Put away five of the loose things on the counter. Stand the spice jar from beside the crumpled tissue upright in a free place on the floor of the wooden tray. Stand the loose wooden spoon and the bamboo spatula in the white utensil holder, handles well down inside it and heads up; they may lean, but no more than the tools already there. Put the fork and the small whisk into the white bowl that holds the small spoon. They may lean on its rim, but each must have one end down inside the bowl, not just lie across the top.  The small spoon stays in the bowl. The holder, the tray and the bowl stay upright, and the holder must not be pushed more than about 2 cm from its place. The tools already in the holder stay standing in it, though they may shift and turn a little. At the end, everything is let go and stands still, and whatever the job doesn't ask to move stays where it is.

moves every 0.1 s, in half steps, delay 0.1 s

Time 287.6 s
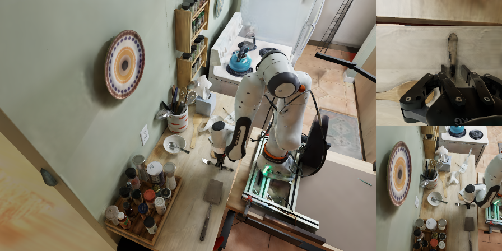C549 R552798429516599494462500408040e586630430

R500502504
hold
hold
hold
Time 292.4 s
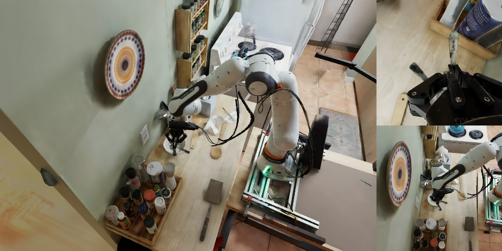C549 R480771444485585450402480495010e574638442

R499496510
R501496510
R502498506
R502500504
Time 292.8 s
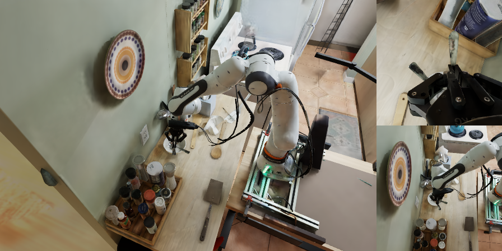C549 R480771445484585450402480498010e574638442

hold
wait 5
R504516506502500500490
R505534510504502500490
R505556510
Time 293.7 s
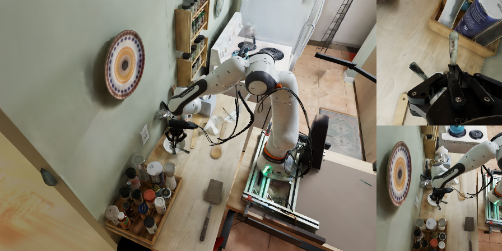C549 R480771445484585449402481498010e573639443

R501576510
R498574508
R494566506
R490542505502500506490
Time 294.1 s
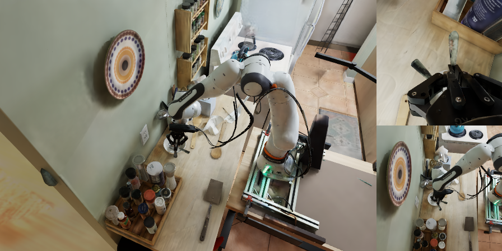C549 R482781445487586450401484499010e569641444

R488522505502500508490
R486508505502500508490
R488502505504500508490
R490502505504500508490
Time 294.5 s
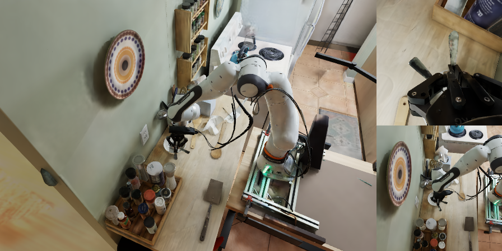C549 R482784446487586450401484499010e567643445

R492504506504500508490
R494504504502500506490
R500504502
R502504500
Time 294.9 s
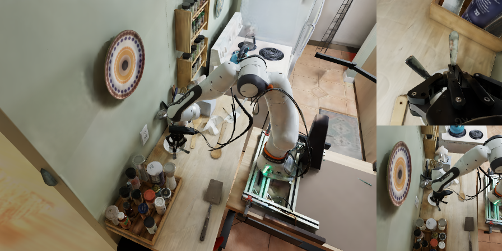C549 R480784446484585451402481499010e567644445

R504502500
R504502498
R504500498
R504500498
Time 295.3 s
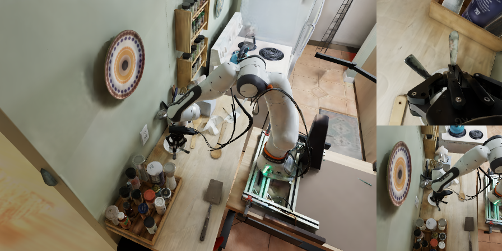C549 R480784446484585451402481499010e567644445

hold
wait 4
R500496500500500500517
R500496500500500500517
R500496500500500500517
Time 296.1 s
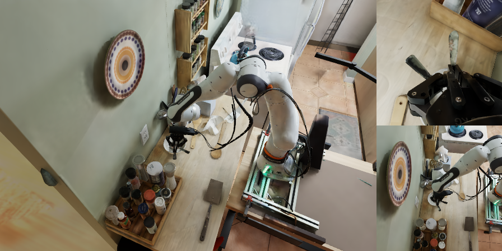C549 R481784446484586451402481499019e567644445

R500496500500500500509
hold
hold
hold
